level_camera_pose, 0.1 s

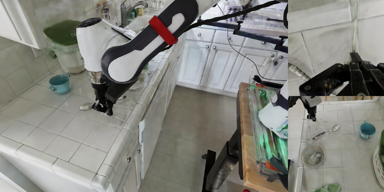R -139 479 445, 1 100 0, -52 1 -86, 4. Camera 537, 0 66 75, 100 0 0
R465620361501600500448501414004

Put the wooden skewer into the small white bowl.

R472609373501600500448501414000
